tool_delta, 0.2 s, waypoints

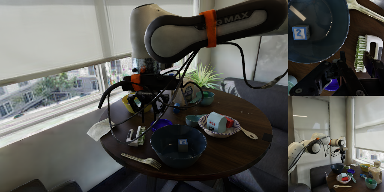R -7 301 515, -3 100 1, -100 -3 9, 36. Camera 412, -3 38 92, 100 8 0

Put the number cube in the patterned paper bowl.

R534418507505479501501
